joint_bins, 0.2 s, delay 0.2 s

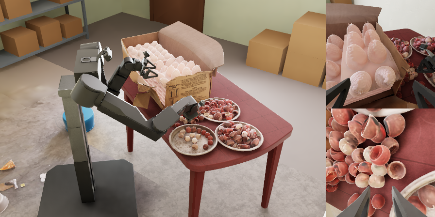R joints -56 10 66 -64 -75 -18 69, 527 27 50, 3 41 -91, 44 -82 -36, 34. L joints 6 -8 6 142 9 2 -80, 360 240 264, 93 1 -37, 0 -100 -1, 99. Camera 172 -1542 1217, 11 82 -56, 99 -13 0

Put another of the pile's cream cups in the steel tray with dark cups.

129 127 129 131 128 130 126 84 128 128 128 128 128 128 128 253
